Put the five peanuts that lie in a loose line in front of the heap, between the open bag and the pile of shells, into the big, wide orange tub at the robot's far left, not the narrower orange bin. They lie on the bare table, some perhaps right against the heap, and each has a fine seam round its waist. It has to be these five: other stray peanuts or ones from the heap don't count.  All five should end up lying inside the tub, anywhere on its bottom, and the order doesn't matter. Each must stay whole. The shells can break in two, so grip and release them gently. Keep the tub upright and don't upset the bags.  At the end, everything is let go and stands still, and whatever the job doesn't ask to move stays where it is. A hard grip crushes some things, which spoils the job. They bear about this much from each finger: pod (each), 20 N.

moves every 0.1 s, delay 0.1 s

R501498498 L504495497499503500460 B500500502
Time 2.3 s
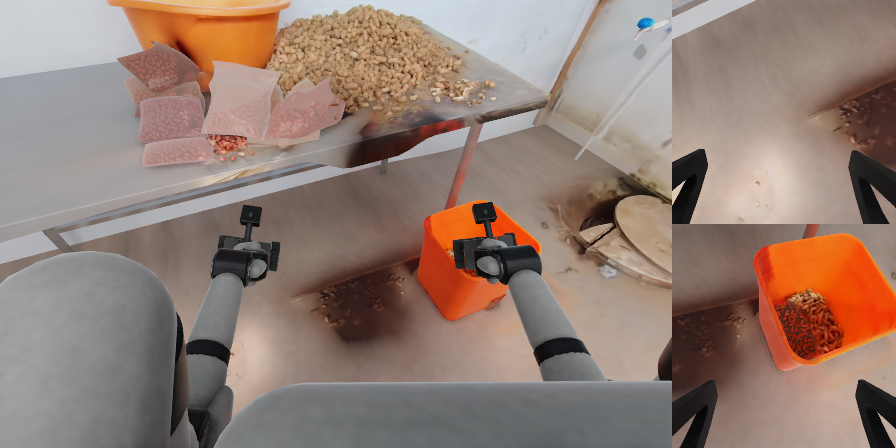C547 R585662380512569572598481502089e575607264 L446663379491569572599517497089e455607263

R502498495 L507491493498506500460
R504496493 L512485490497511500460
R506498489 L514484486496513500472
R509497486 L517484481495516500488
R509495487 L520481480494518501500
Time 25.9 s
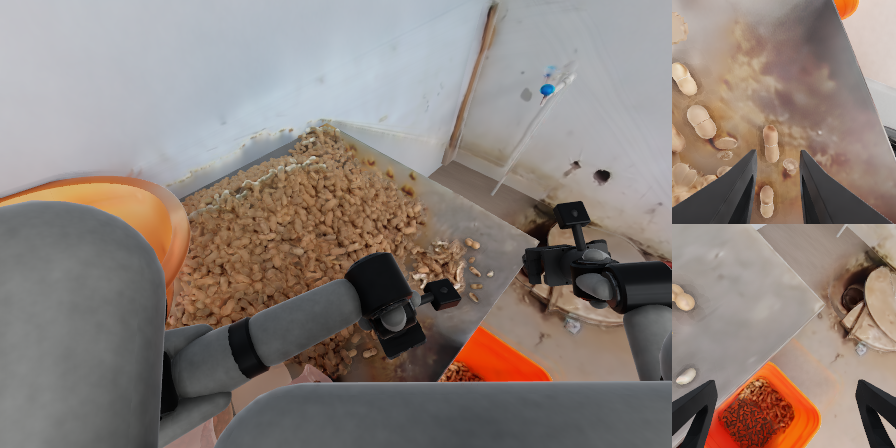C546 R606630354513569572598481501089e586600238 L527640316529595509532499405026e446587277

L499499502
L499499501
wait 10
L500498501
hold
hold
hold
hold
hold
hold
hold
hold
L500501500499499500500
L500504501
L501505502
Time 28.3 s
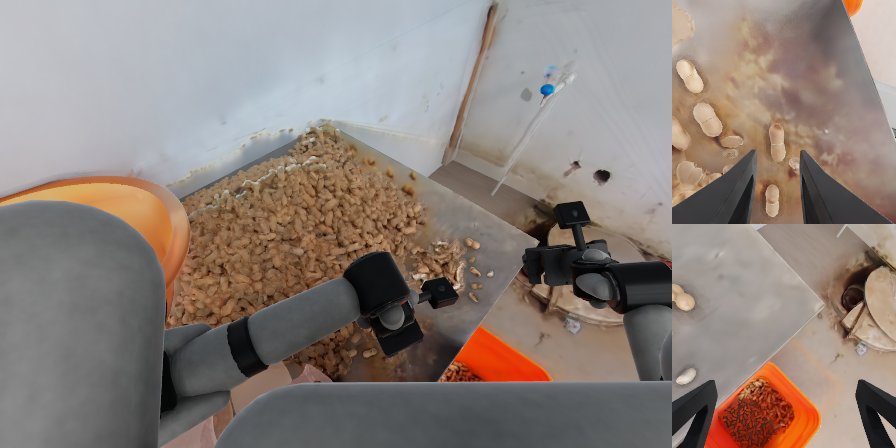C546 R606630354513569572598481501089e586600238 L526640317528595510533500406026e445587277

L502505500500499499500
L502505500
L502505500
L501506500
L501505500
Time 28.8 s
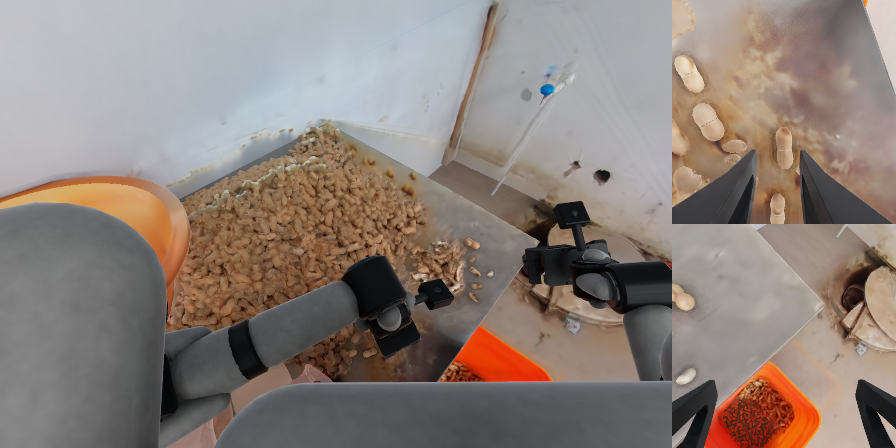C546 R606630354513569572598481501089e586600238 L526644318529595510534500406026e446587276

L502505499
L502505499
L502506499e500496504
L502504499e500495505
L501503498
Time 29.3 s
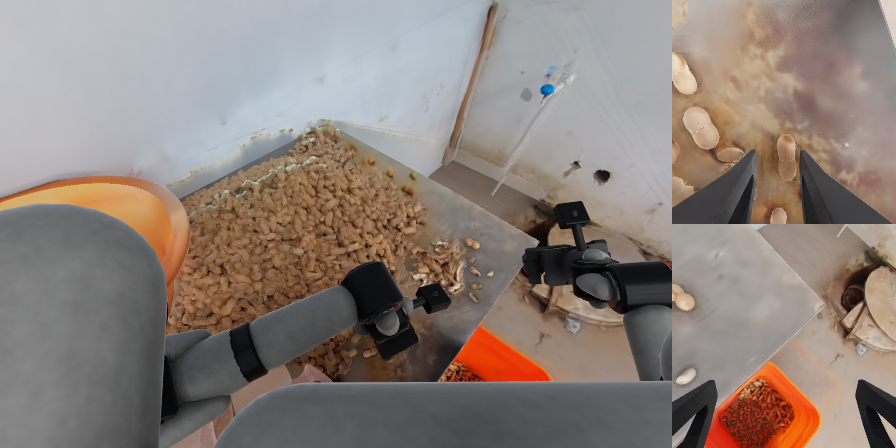C546 R606630354513569572598481501089e586600238 L526648318529595510535499406026e446588276

L501500501
L501501499
L502502498
L502502498
L501502498
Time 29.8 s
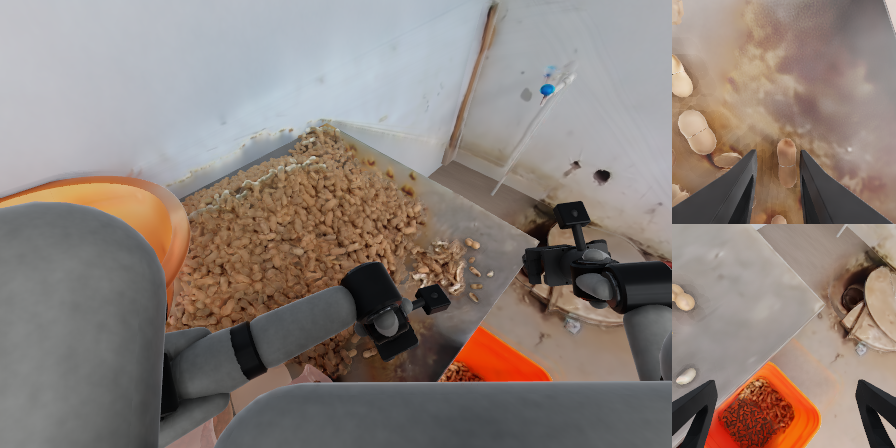C546 R606630354513569572598481501089e586600238 L526649319529595510535500406026e445587276

L502501498e500495505
L502502498e500494505
L502502498
L500500500
L500500500
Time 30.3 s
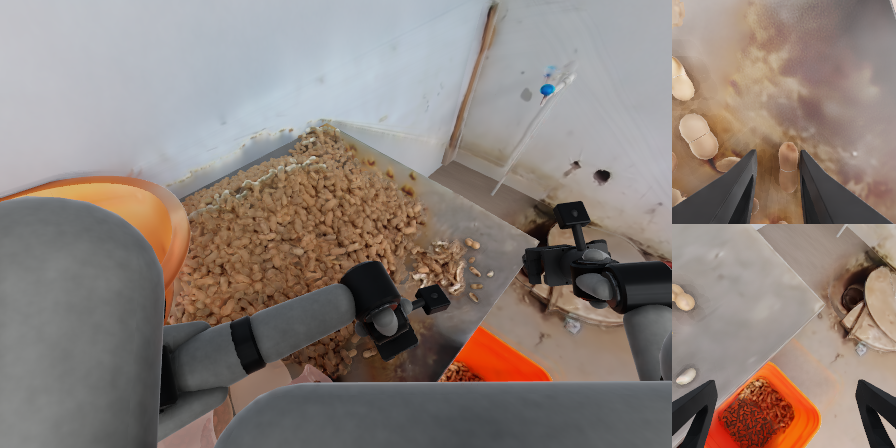C546 R606630354513569572598481501089e586600238 L526649320529595511535500406027e445586278

hold
L500500498
L500500498
L500500498500500500495
L500500498500500500495
L500499499500500500492
L499499500500500500492
L499499500500500500492
L499500500500500500493
